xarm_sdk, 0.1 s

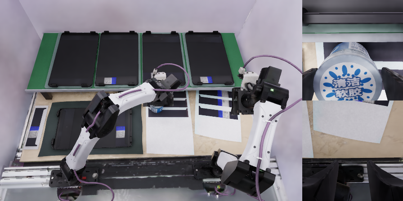R 179 -370 223, 43 -1 -90, -2 -100 0, 41. L 326 -67 47, 50 -1 -87, -2 -100 0, 89. Camera -180 19 963, 49 -6 -87, -6 -100 3
right.set_servo_cartesian([178.8, -369.8, 223.5, 179.7, -25.3, -1.2])
right.set_gripper_position(385)
left.set_servo_cartesian([326.2, -67.2, 46.7, -179.7, -29.8, -1.5])
left.set_gripper_position(848)

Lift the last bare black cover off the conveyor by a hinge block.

right.set_servo_cartesian([178.5, -369.6, 223.7, 179.7, -25.4, -1.2])
right.set_gripper_position(380)
left.set_servo_cartesian([322.2, -66.7, 50.9, -179.8, -29.7, -1.5])
